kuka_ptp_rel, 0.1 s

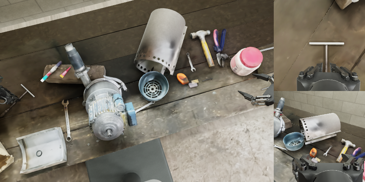R joints 55 -41 -65 96 37 -26 -79, 304 -564 262, 71 40 -59, 51 -86 4, 89. L joints 135 68 -33 -55 -92 12 46, 587 390 15, 5 -6 -100, -84 -54 -1, 21. Camera 186 -95 1073, 25 -7 -97, -29 -96 0

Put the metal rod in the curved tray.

L: PTP_REL {A1 0.18, A2 -0.02, A3 -0.02, A4 0.04, A5 -0.02, A6 -0.07, A7 -0.12}
L: GRIP(20.5)
